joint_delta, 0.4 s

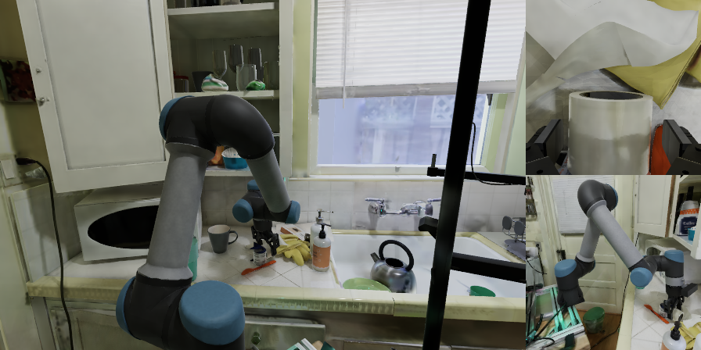R joints -237 -65 115 -148 -94 24, 407 -408 36, 2 -16 -99, -99 -15 1, 71. Camera -412 160 573, 81 -55 -22, -56 -83 -2

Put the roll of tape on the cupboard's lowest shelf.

R500501499495502500449
